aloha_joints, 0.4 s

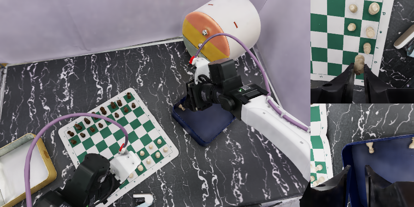R joints 12 101 71 -23 -20 2, 405 -164 107, 49 44 -76, 37 -89 -28, 23. L joints -40 72 46 -35 7 17, 201 120 98, 31 -42 -85, -85 -53 -5, 15. Camera 144 2 754, 39 -7 -92, -18 -98 0
[-0.705, 1.256, 0.805, -0.602, 0.127, 0.290, 0.16, 0.202, 1.769, 1.232, -0.402, -0.346, 0.040, 0.24]

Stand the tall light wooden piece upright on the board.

[-0.686, 1.289, 0.704, -0.581, 0.155, 0.320, 0.00, 0.225, 1.752, 1.008, 0.033, -0.347, -0.287, 0.25]
